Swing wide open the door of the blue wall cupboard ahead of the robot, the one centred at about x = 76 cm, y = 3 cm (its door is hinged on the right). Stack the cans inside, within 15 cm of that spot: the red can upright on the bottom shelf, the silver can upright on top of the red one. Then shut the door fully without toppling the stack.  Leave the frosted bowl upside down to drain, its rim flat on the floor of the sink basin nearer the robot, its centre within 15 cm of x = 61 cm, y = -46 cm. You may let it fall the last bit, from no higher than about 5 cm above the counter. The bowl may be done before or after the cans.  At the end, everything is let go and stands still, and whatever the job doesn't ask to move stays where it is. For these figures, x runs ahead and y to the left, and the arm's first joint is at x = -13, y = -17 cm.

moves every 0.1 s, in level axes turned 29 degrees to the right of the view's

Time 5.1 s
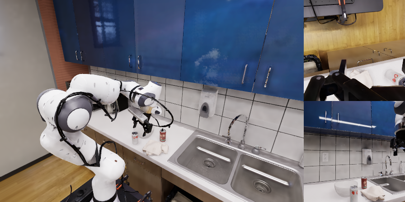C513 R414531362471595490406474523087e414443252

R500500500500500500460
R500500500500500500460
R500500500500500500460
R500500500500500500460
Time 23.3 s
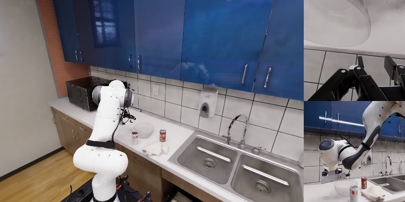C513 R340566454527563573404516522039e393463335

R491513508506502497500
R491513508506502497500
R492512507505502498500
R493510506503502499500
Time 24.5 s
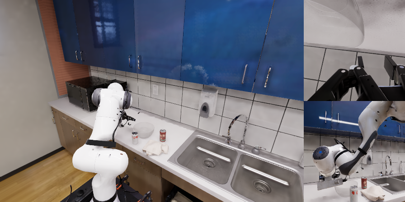C513 R337570456531557576405517525039e388467338

R501498501
R501498500
hold
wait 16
R508508507
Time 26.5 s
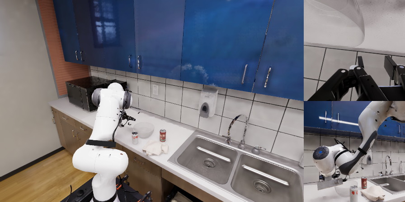C513 R338570457531557576405517525039e388468338

R514517513
R517522517
R515527517
R509529515
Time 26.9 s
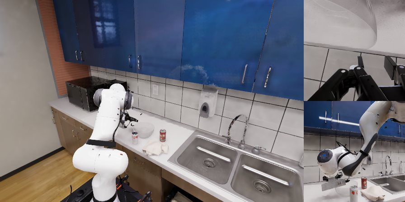C513 R344573459532556576405520526039e389469340

R503527514
R498523513
R496521512
R495519512
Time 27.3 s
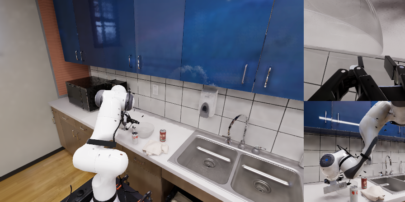C513 R346578460532557576405520525039e390471341

R495518512
R495518512
R495518511
R495517511
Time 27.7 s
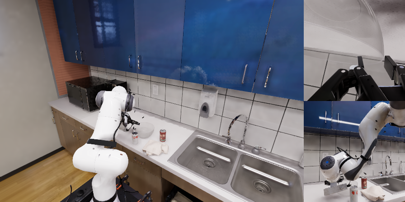C513 R347580461532557576405520525039e389472342

R494514510
R494511510
R493509510501499502460
R494508509501499502460
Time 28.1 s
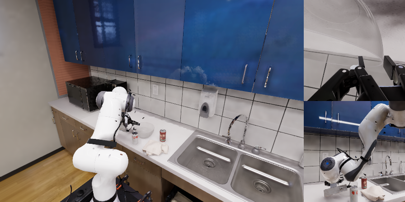C513 R346582461532557576405519525037e389473343

R495508508500499502463
R496507506500500501472
R497503503500500501481
R497500501500500500490
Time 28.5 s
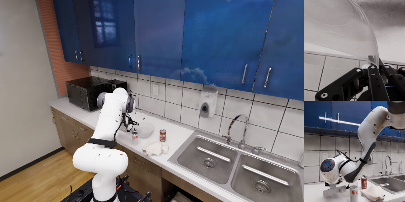C513 R345584464530557576405518525005e389476345

R499500499500500500495
R500500498500500500495
R501500498500500500495
R501499498
R501499498
R501499498
R501500498
R501500498
R501499498
R501499498
R501500498
R501500498
R501500498
R501500498
R501500498
R501500498
R501500498
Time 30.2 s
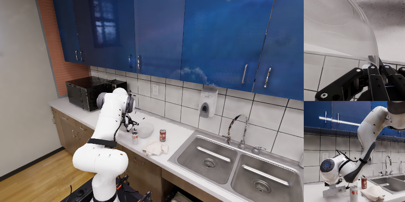C513 R345584464530557576405517525005e388476345

hold
hold
hold
hold
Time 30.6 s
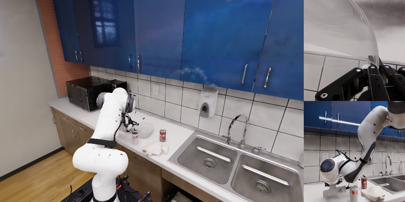C513 R345584463530557576405518524005e389475344

hold
R502476500498499498495
R503452500496498495495
R514433497493495491495
R526421493490492487495
R540422487486490483495
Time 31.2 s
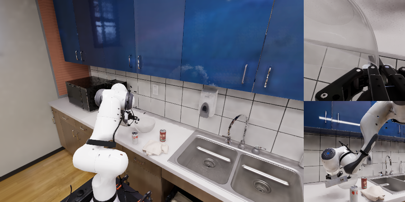C513 R348568464531558575405526520005e392467339

R550428482484489481495
R555436478483488480495
R555441476482487480495
R551452476482487481495
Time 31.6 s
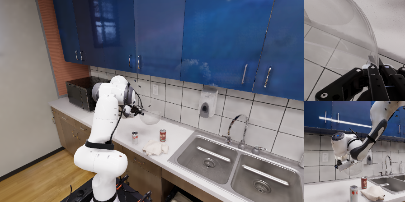C513 R363552461535562570410542508005e399456330

R546460476483488483495
R540468478485489484495
R538475479485490485495
R538479479485490485495
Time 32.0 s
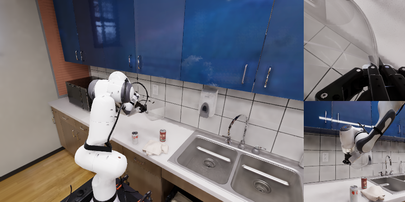C513 R378541454539566564418557491005e405448319

R537482481485491486495
R540485480485491486495
R541487480485491485495
R541488480485492486495
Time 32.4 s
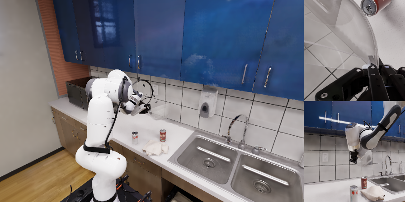C513 R390539449543569558427565477005e408445314

R542491480485492485495
R544492479484493485495
R543493480484493485495
R544494479484493485495
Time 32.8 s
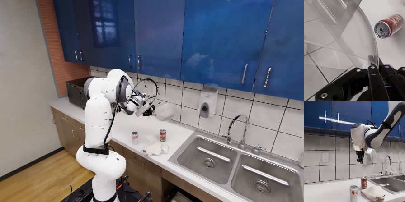C513 R403539444548570552438569464005e410443309

R544494479484493485495
R543494479485493485495
R544493479484493485495
R544493479484493485495
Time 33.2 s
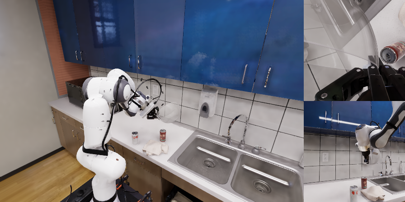C513 R417540438555570546449571451005e411442306

R543492481484494486495
R544492481484494486495
R544492481484493485495
R543492482485493485495
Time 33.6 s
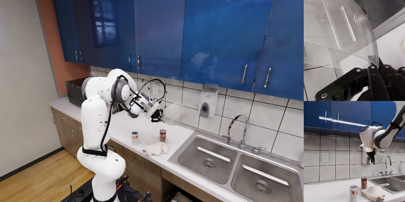C513 R428540433560569540459569441005e412441303

R544492482485493485495
R545491483485492484495
R544490484485492484495
R546490485485492484495
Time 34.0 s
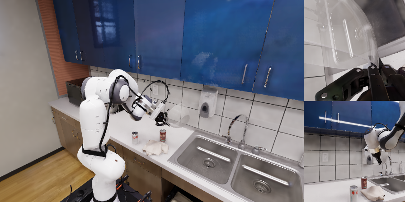C513 R441541427566567535471565430005e414440301

R547490486484492484495
R544490487485492484495
R545492490485492484495
R546494493485491483495
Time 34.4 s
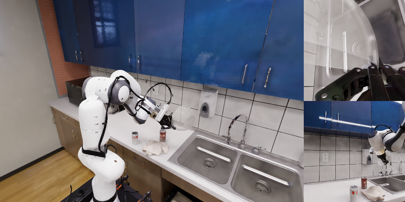C513 R456542421573561530486557419005e415440300

R542495496486492485495
R544498501485491484495
R545501506485490484495
R540503510486491485495
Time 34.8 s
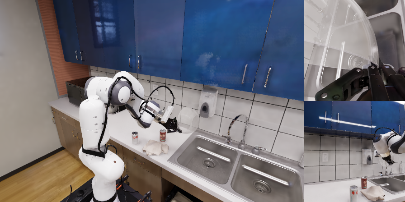C513 R468544418578555530500547412005e417441301

R541507515486490485495
R542510520485489485495
R539509523487490487495
R540511529487489487495
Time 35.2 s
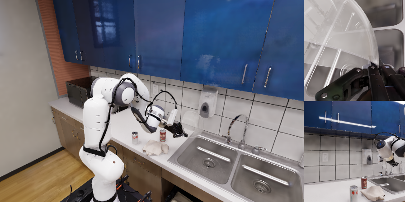C513 R478548418582549530512536408005e419442306

R540513535487488487495
R537514537487488488495
R538516540487488488495
R539518542487487488495
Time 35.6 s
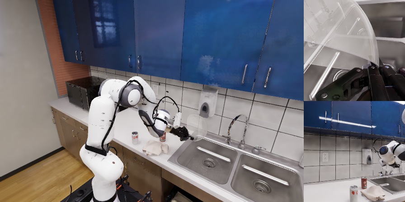C513 R489553423584543534527522406005e423446315

R538518542488487488495
R540519543488487488495
R540520543488487488495
R539519543488488488495
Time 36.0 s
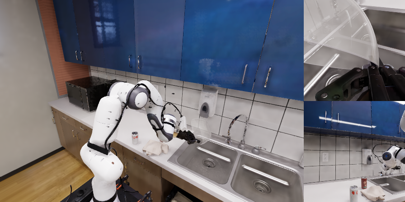C513 R500560430584538539540508409005e427451324

R540519543488488488495
R540520544488487487495
R539519543488488488495
R540521543488488488495
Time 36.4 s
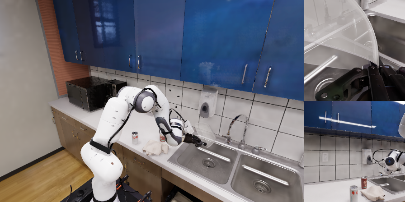C513 R510566436583534545550493414005e432458332

R540521544488487487495
R539520543488487488495
R539523543488487488495
R539524543489488488495
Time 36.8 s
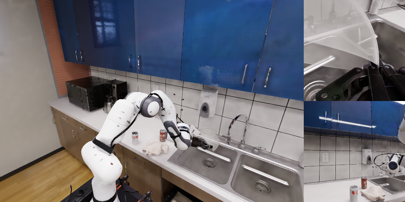C513 R520573443580531550558477422005e437467339

R539525543489488488495
R534532540491489489495
R530538537493491491495
R526543535494492492495
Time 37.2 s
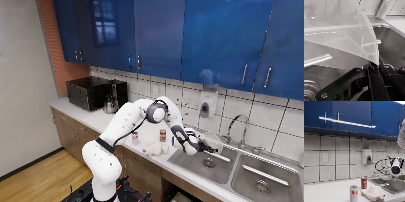C513 R529582448578529555562465430005e441477345

R519534531496494494495
R514536528498496496495
R511536526499497497495
R510537524500498498495
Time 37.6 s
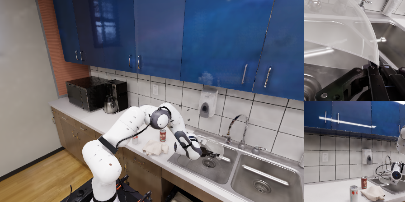C513 R532592451577529556563462433005e444486349

R509535522
R509530521
R508525519502499498495
R507519519503499498495
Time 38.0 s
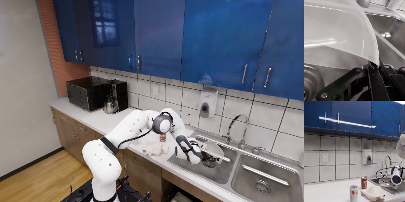C513 R533603452577530556564460434005e446495352

R506515518503499498495
R505511517503499498495
R505509516504500498495
R505508515504500498495
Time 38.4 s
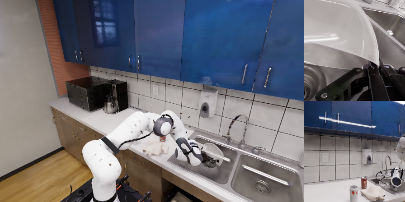C513 R533607453577530556564459435005e446499353

R505508515504500499495
R504508514504500499495
R504506514504500499495
R504503514504500499495
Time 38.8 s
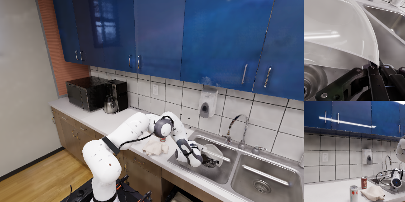C513 R534609453577530556564459435005e447501354

R504501514504500499495
R503500513504500499495
R503499513504500499495
R503499513504500499495
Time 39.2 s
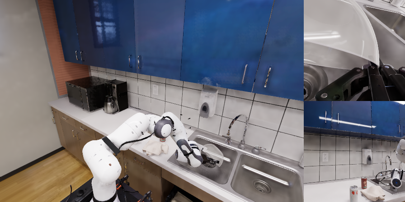C513 R534609454577530557564460435005e447502354

R503499511504500499495
R503500508503500498495
R502500504
R501500502
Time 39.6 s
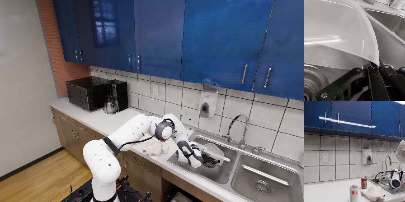C513 R535610456577527557564461434005e448504354

hold
R499498500
R499498499
R499499499
R499499499
R499499499
R499499499
R499499499
R499499499
R499499499
R499499499
R499499499
R499499499
R499499499
R499499499
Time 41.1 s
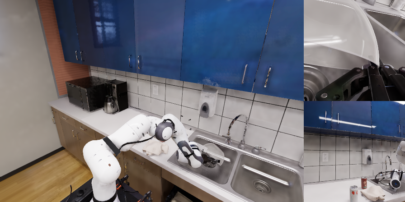C513 R535610457577527558563461433005e448505354

R499499499500500500514
R499499499500500500511
R499499498500500500511
R499500498
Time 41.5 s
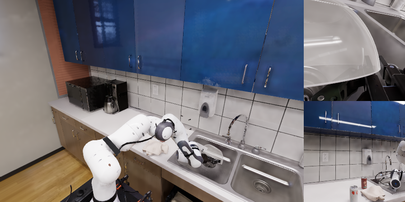C513 R535609457577527558563461433016e448505354

R499500498
hold
hold
hold
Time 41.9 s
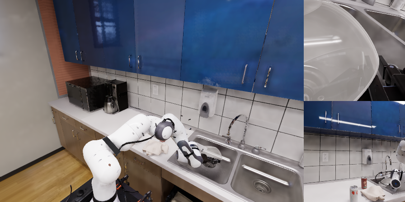C513 R534609457577527558563461433016e448504354

hold
hold
hold
R500506490496501505508
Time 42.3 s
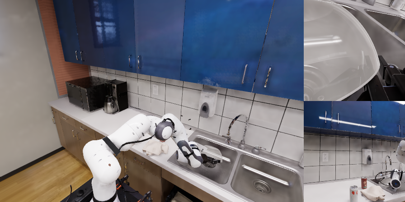C513 R534609457577527558564461433016e448504354

R499512479493502509508
R498516467491504512511
R498516459490506514505
R496512454492511513505
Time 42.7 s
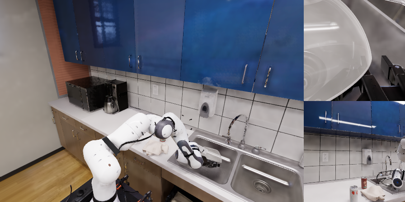C513 R534613450576535555565462434029e449501353

R493509452493514512500
R490501451493516511500
R487494452493518511500
R489468465496517510500
